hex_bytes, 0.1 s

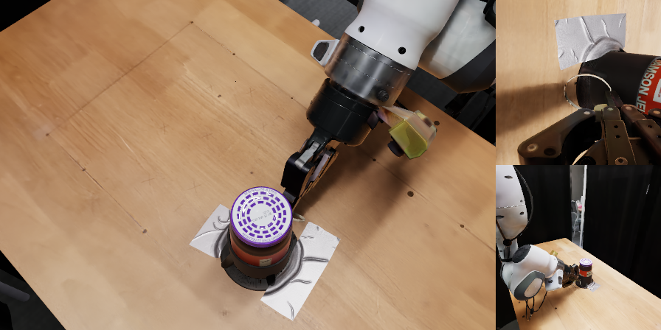R 47 548 224, -44 70 -55, -44 -71 -55, 1. Camera 597, 0 89 46, 100 0 0

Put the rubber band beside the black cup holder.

800800800800800800FFF
